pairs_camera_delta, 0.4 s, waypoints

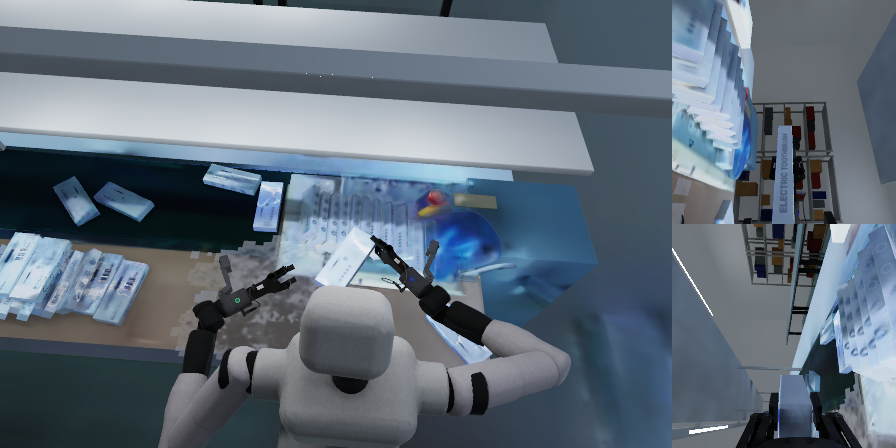R 121 59 1293, -66 -63 41, 1 54 84, 29. L -136 152 1228, 86 -40 32, 4 -56 -82, 69. Camera 1341, 2 -54 -84

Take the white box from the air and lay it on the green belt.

R: position x=-39 y=-2 z=-2 rotation rx=-0.1 ry=-0.9 rz=+0.9 grip=-29 | L: position x=+29 y=+18 z=-11 rotation rx=+1.1 ry=+4.5 rz=+4.1 grip=+1
